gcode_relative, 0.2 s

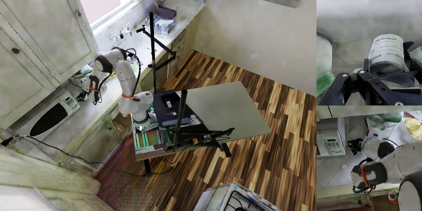R 498 -357 81, 58 -18 -79, 30 95 1, 67. Camera -42 619 1294, -10 -52 -85, -98 19 0

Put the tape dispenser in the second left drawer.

G91 G1 X0.0 Y0.0 Z0.0 A0.0 B0.0 C0.0 S27.0
